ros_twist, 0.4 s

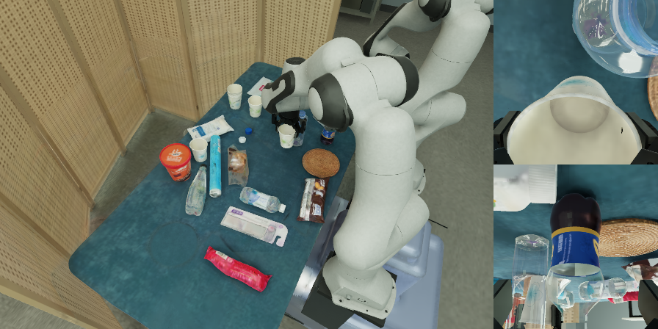R 238 -382 125, 32 75 -57, -92 39 0, 85. L 410 -153 112, -2 1 -100, -100 -5 2, 68. Camera 106 699 997, 32 -55 -78, -86 -50 0

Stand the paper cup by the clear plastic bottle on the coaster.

right_twist: {linear: {x: 0.000, y: 0.000, z: 0.000}, angular: {x: 0.00, y: 0.00, z: 0.00}}
right_gripper: {position: 0.085}
left_twist: {linear: {x: -0.114, y: 0.005, z: 0.009}, angular: {x: -0.01, y: 0.00, z: -0.01}}
left_gripper: {position: 0.068}
